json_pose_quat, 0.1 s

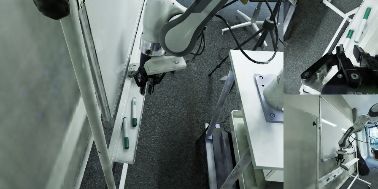R 549 87 158, 8 24 -97, 87 45 18, 29. Camera 513 692 846, 6 -65 -76, -100 -9 0
{"arm": {"position": [0.549, 0.087, 0.158], "rotation": [0.027, -0.509, -0.851, -0.124], "gripper": 0.029}}

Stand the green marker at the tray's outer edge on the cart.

{"arm": {"position": [0.569, 0.073, 0.118], "rotation": [0.022, -0.604, -0.782, -0.154]}}
